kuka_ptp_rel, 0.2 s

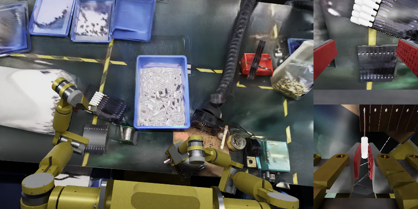R joints -75 100 -165 118 28 -116 -30, 200 -40 39, -17 26 -95, -85 -52 1, 10. L joints -122 -84 109 -116 -25 143 -33, 413 421 131, 1 0 -100, -2 -100 0, 83. Camera 79 30 1268, 34 1 -94, 8 -100 2

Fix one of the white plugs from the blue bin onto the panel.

R: PTP_REL {A1 -0.27, A2 -0.22, A3 -0.06, A4 -0.21, A5 -0.28, A6 0.44, A7 -0.20}
R: GRIP(8.3)
